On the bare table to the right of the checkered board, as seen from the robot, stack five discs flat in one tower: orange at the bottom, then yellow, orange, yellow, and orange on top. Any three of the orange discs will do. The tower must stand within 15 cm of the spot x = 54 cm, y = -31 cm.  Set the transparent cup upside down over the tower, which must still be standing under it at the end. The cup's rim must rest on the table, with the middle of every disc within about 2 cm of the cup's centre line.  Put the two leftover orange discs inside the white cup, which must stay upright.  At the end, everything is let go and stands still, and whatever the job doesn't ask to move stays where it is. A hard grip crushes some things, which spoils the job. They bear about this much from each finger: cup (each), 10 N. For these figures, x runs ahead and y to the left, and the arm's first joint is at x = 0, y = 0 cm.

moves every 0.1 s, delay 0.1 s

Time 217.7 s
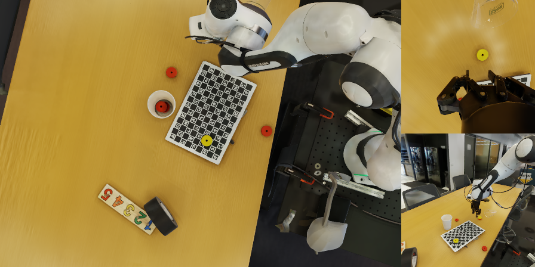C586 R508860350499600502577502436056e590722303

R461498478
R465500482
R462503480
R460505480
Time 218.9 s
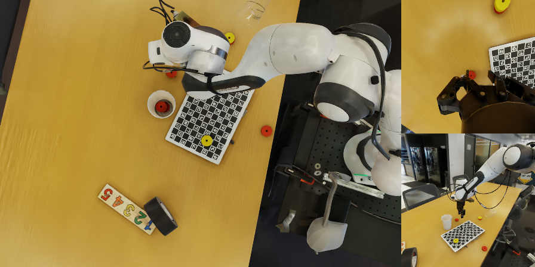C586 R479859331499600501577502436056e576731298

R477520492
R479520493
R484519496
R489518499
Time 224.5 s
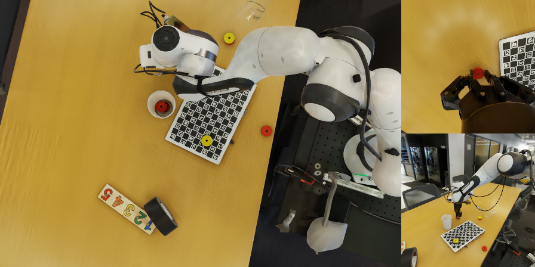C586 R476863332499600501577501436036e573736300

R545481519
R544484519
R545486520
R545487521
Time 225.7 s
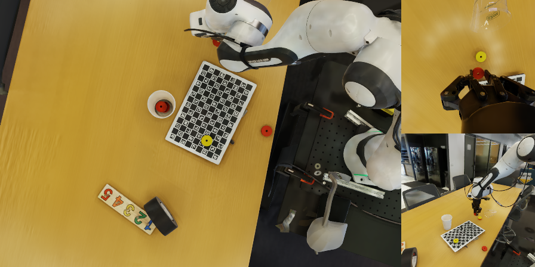C586 R512857352501600500577499436036e592720304

R521506512
R514509509
R509509507
R505510507
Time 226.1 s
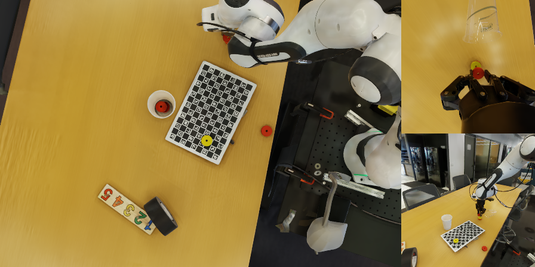C586 R520860355501600500577499436036e595719305

R501510507
R499511507
R497512507
R497512508
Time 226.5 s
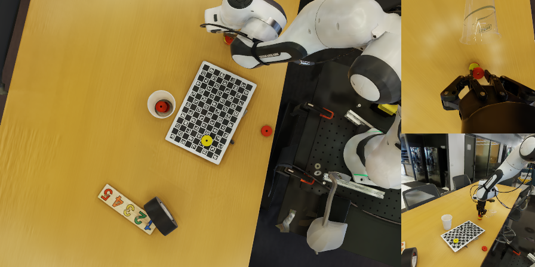C586 R521862355500600499577499436036e595720305

R497513508
R496510508
R496507509
R496504509
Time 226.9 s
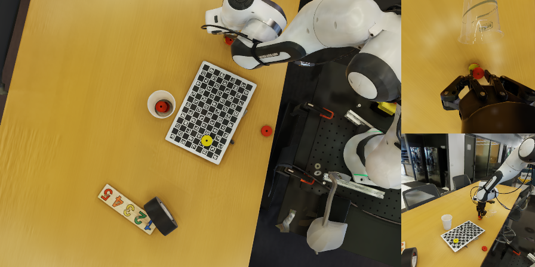C586 R522864355500600499576499435036e595721307

R496503510
R496502510
R496502510
R496502509
R495502507
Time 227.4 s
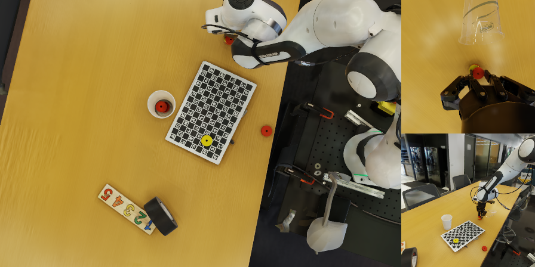C586 R522865356500600499576500436036e594722307

R496502503
R497502501
hold
hold
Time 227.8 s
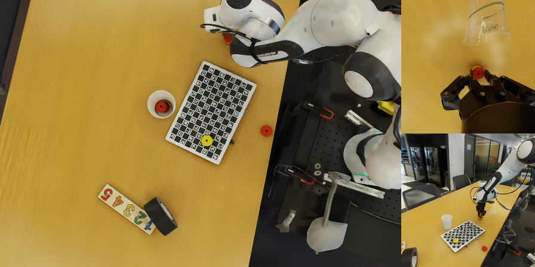C586 R520865357500600500577500436036e594723307

R502499499
R502499499
R502499499
R502499499
R502499499
R502499499
R502499499
R502499499
R502499499
R502499499
R501499499
R501499499
R501499499
R501499499
R501499499500500500520
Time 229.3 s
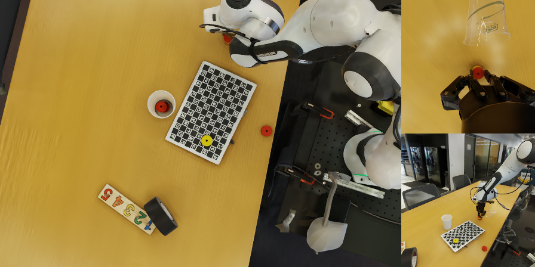C586 R520866357500600500577500436036e593723307

R501499499500500500520
R501499499500500500519
R500498499500500500511
hold
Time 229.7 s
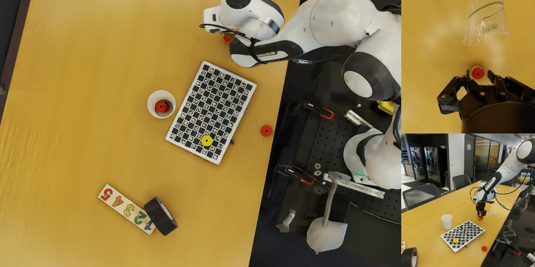C586 R521866357501600500577500436055e593723307

hold
hold
hold
hold
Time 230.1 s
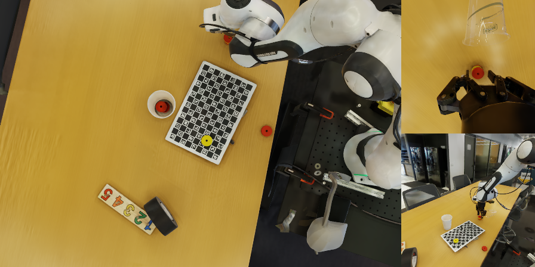C586 R520865357501600500577500436056e593723307

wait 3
R498489493
R497478487
R494476473
R493477462
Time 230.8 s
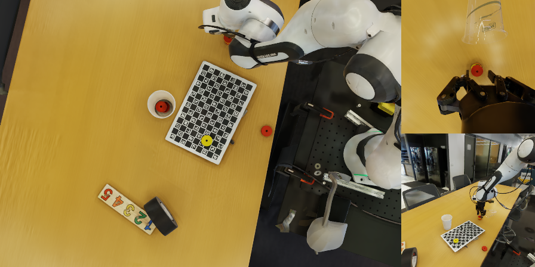C586 R519862355501600500577500436056e594720305

R493482455
R493488450
R492492450
R491494451
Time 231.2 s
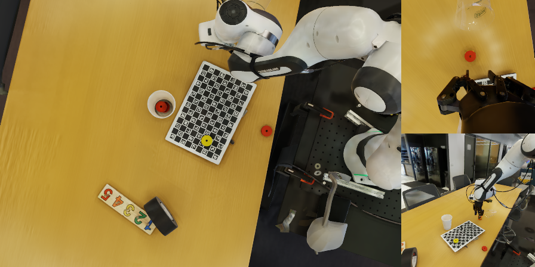C586 R517857341502600500577499436056e595715299

R493496464
R491497465
R490497464500501503500
R487498459500501503500
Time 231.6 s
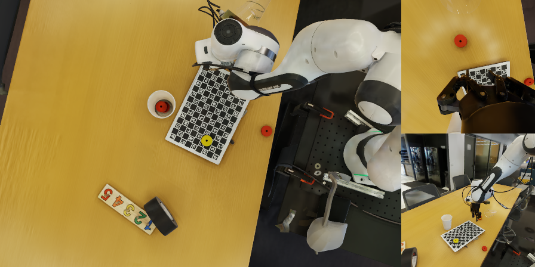C586 R516857330503600500577497436056e594713294

R488498467500501503500
R487497465500501503500
R487497463500501503500
R486497458500501503500
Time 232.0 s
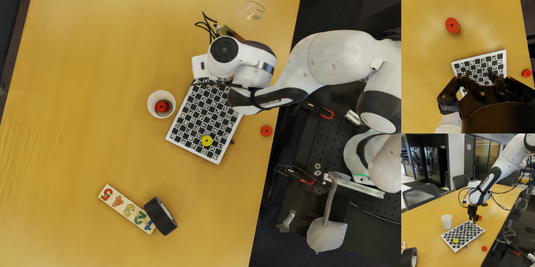C586 R513856318503600500577497436056e593711290

R487497466500501503500
R487497465501501504500
R486497464501501504500
R485497459500501504500
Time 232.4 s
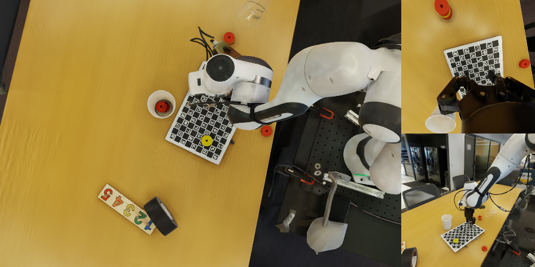C586 R511856307503600500577497436056e592710287

R487497467500500503500
R486497465500500503500
R486498464500501503500
R485499458500501503500
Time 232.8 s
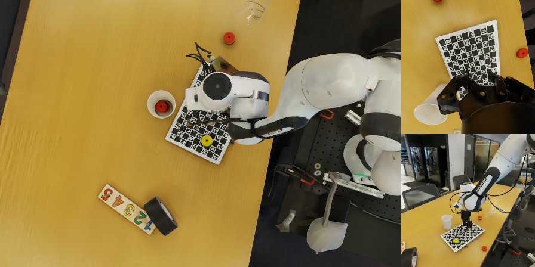C586 R509856295503600500577497436056e591710283

R486499466500500503500
R485500465501500503500
R485501464501500503500
R484503461501500503500
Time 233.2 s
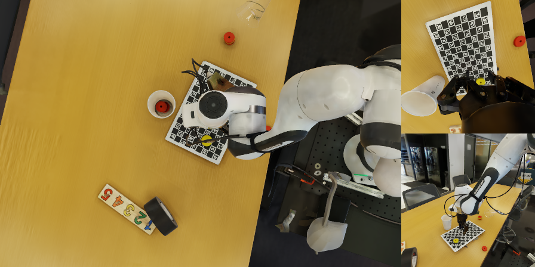C586 R506856284503600500577497436056e589709280

R486503470500500503500
R486509474499500503500
R487514480499501503500
R487517482499501503500
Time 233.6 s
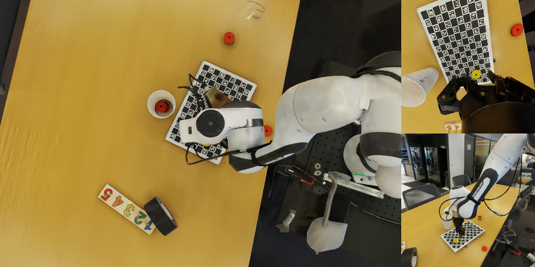C586 R505856274503600501577498436056e588710276

R487519482499500503500
R487520488499500503500
R487519494499500503500
R487518499499501503500
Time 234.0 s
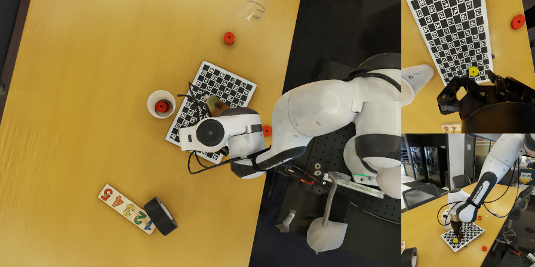C586 R505859269503600501577498436056e585711276

R487517501499501503500
R486517501499500503500
R486517500
R486515499
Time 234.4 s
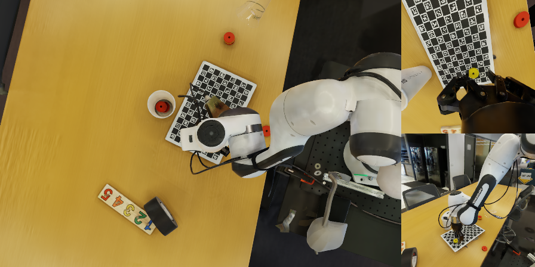C586 R505862270503600501577499436056e583713277

R485512499
R485509500
R485507500
R486507500
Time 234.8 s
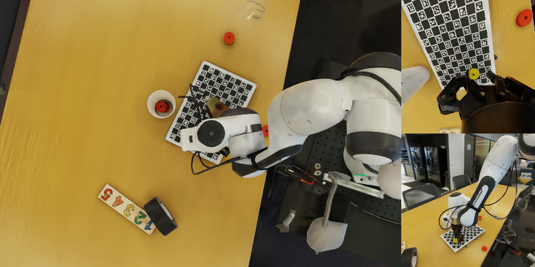C586 R505864269503600501577498436056e582714277

R486507500
R488507500
R492505500
R495503500
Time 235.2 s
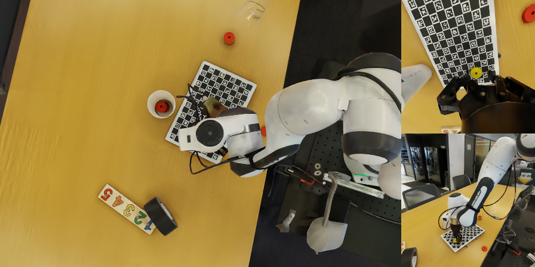C586 R502865269501600500577500436056e581715277

hold
hold
R501498500
R502498500
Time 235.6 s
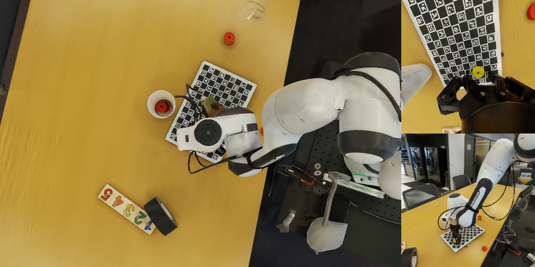C586 R501866269500600500577500436056e579716278

R502498500
R502498500
R502498500
R502498500
R502498500
R502498500
R502498500
R502498500
R502498500
R503499500
R502499500
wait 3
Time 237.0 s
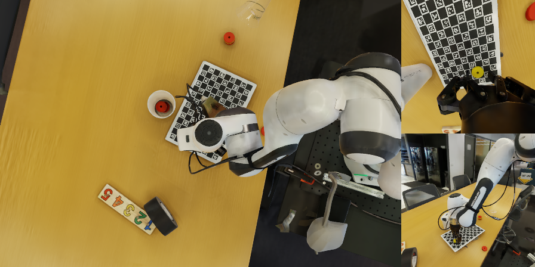C586 R501866269500600500577500436056e580715278

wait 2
R500500500500500500469
R500500500500500500469
R500500500500500500472
R500500500500500500482
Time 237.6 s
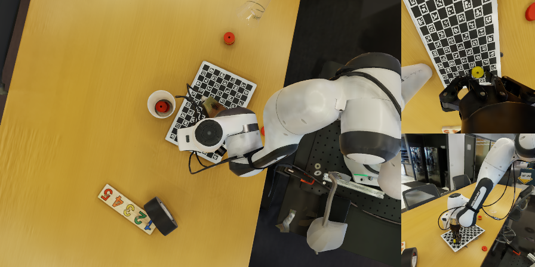C586 R501866269500600500577500436040e580715278

R500501500500500500489
R500501500500500500489
R500501500500500500489
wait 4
R501489506
R503477512
R506473526
R511472538
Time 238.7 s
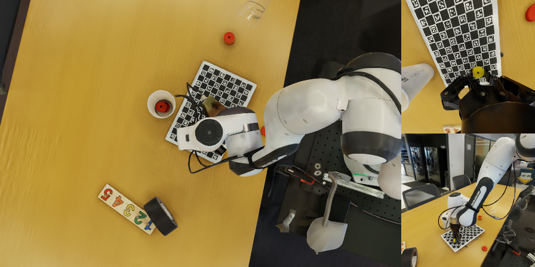C586 R501864271499600501576501436036e581714278

R514476545
R516482547
R516486546498499498490
R516489545497499498490
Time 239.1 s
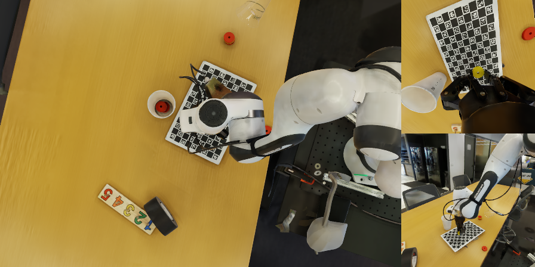C586 R503858285499600502576503435036e587711280

R512491532497499498490
R511492532497499498490
R511493533497498499490
R511492538497498499490
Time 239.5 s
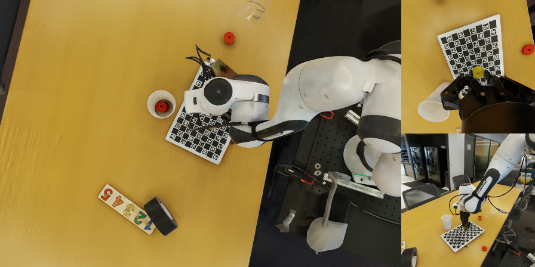C586 R507856297499600502575502434036e590710283

R509493532498498499490
R508493535
R507493537
R508492543498499499490
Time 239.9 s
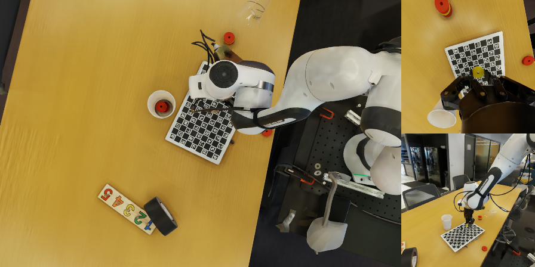C586 R510855307499600502576502435036e593709285

R506493536497499499490
R507494538497499499490
R506494539497499499490
R507495544497498499490
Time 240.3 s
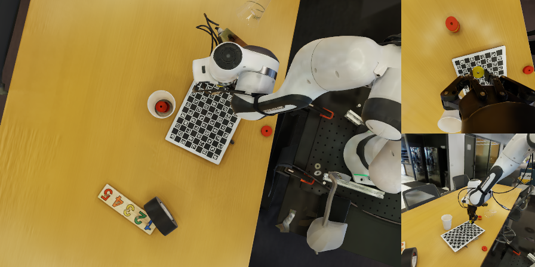C586 R513854319500600502576502435036e595710288

R505496536497498499490
R504498538497499499490
R504500539496499500490
R504501544496499500490
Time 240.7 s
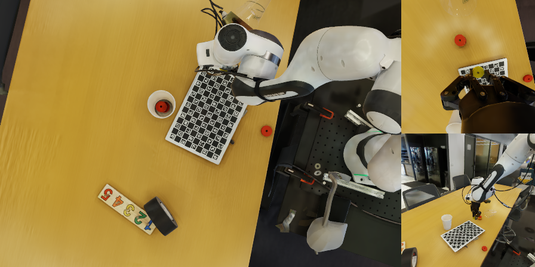C586 R516851330500600503576502435036e597710291

R502503536496498500490
R503505538496498500490
R502506539496498500490
R503507542496499500490
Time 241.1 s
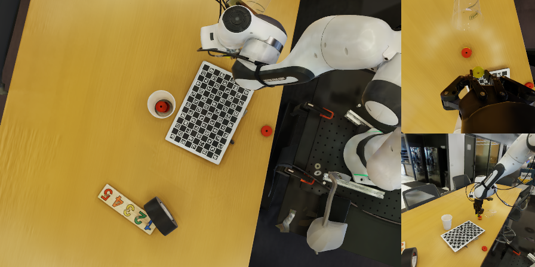C586 R519851342500600504576502435036e598711294

R501506534496499500490
R500512529496499500490
R499517523496499500490
R498520520496498500490
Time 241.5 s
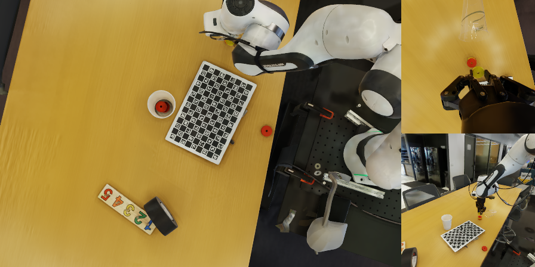C586 R521852352500600504575502434036e598714299

R498519519496498500490
R497519515496498500490
R496518511497498501490
R496517507497498501490
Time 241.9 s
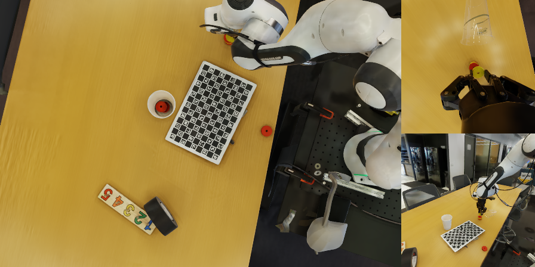C586 R521856355501600502575501434036e596716302

R496516506497498501490
R495515506
R495515507
R495514507
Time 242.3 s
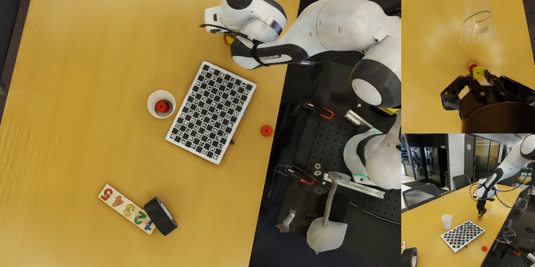C586 R522859355502600501575499434036e595718303

R495512508
R495509508
R495507508
R495506507
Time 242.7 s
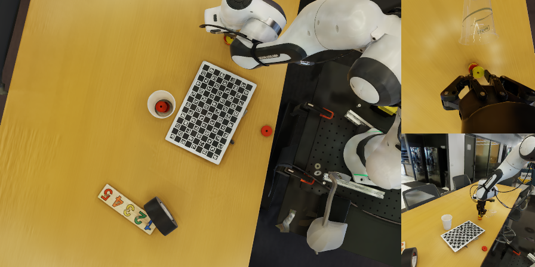C586 R522861355502600500575499434036e595719304

R495506507
R496506506
R497505504
R498503502
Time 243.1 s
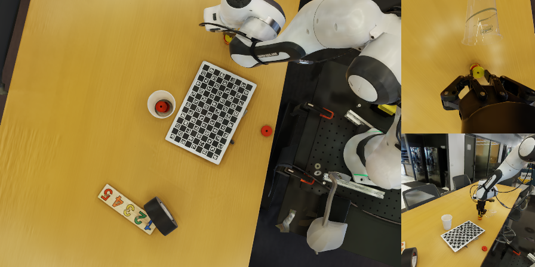C586 R521862357501600500577500436036e594720305

hold
R499500498
R500500497
R500500497
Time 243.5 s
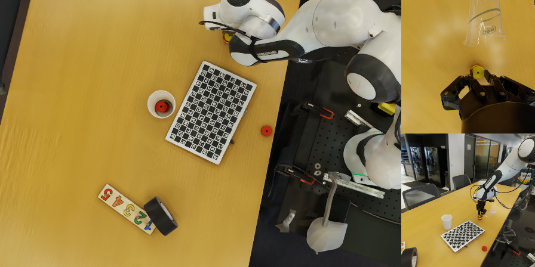C586 R520862358500600500577500436036e594721306

R500500497
R500500497
R500500497
R500500497
R501500498
R501499498
R502499499
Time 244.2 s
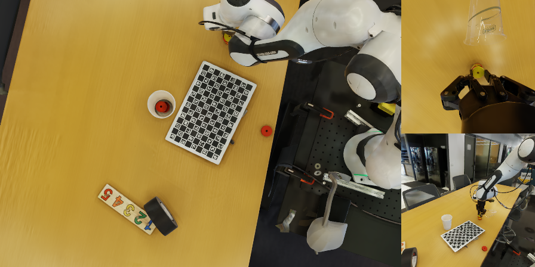C586 R520862357500600500577500436036e594721306

R502499499
R502499499
R502499499
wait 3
R502499499500500499520
R502499499500500499520
R502499499500500499520
R500498500501500500511
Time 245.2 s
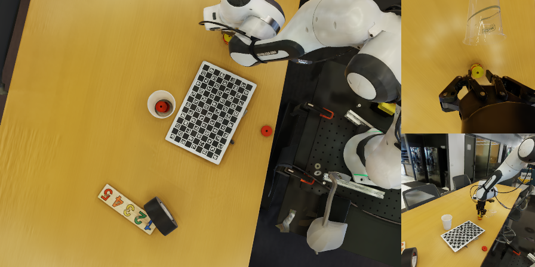C586 R520863357500600499577499436054e594721306

R499498501
R499497502
R499497502
R499497502
R499498501
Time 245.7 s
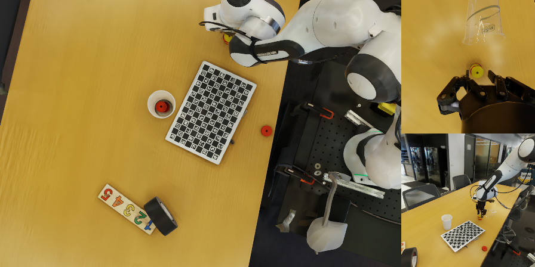C586 R520862357500600499577499436056e594721306

hold
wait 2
R503491494
R505480488
R510478475
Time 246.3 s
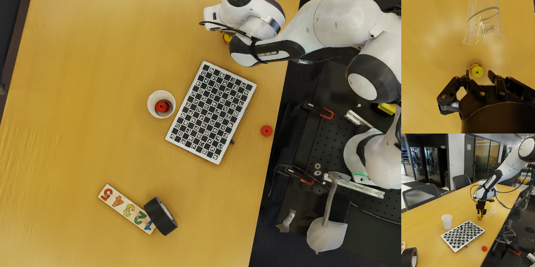C586 R521861357500600500577500436056e595720305

R515480463
R518485456
R520490453
R520494452
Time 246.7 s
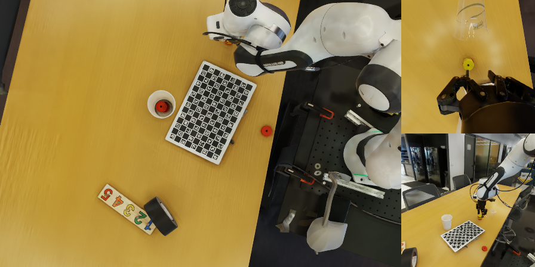C586 R524856346501600500578499437056e598714299

R520496451
R514497465
R514497465
R513497464
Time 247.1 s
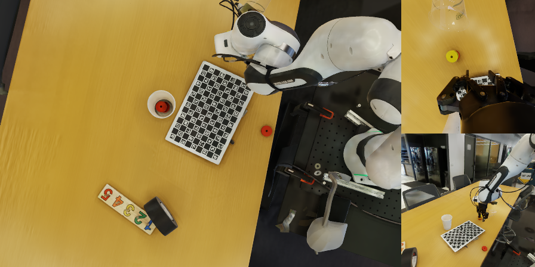C586 R529856335502600500578499437056e601709293

R515498458
R510498467
R511497465
R511497464
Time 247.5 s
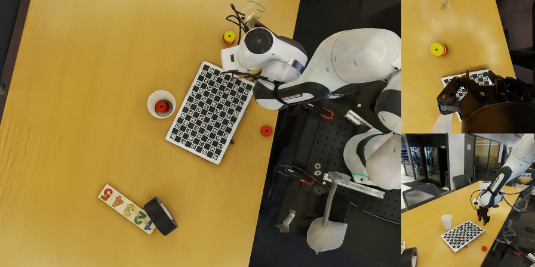C586 R534857324502600500578499437056e602706288

R513497458
R509497468
R510496466
R511496465
